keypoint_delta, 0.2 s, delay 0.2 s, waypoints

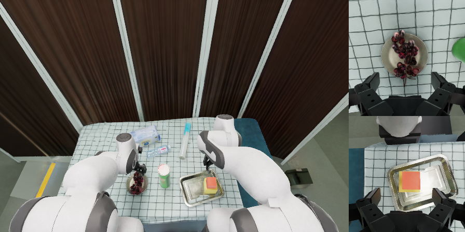R 223 921 407, -1 94 -34, -100 0 1, 85. L -234 1002 418, -1 99 -11, 100 0 -9, 85. Camera 1139, 0 76 65, 100 0 0

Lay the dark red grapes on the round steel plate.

done
